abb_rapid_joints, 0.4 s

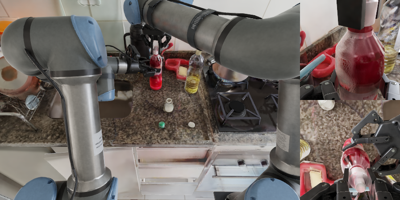R joints -54 -116 -71 -82 90 224, 629 -13 236, 0 0 -100, 15 99 0, 29. L joints -86 -128 -114 14 28 42, 631 -17 141, 38 -86 -35, -91 -41 0, 58. Camera -114 1 758, 65 1 -76, 1 -100 -1
T_ROB_R: MoveAbsJ [-54.0,-116.4,-71.4,-82.1,90.0,223.9], vmax, fine, tool0;
T_ROB_R: g_MoveTo 28.6;
T_ROB_L: MoveAbsJ [-85.7,-127.7,-113.7,14.5,27.9,42.4], vmax, fine, tool0;
T_ROB_L: g_MoveTo 58.3;

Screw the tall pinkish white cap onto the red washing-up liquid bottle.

T_ROB_R: MoveAbsJ [-53.9,-116.9,-72.0,-81.6,89.8,217.1], vmax, fine, tool0;
T_ROB_R: g_MoveTo 0.0;
T_ROB_L: g_MoveTo 19.0;
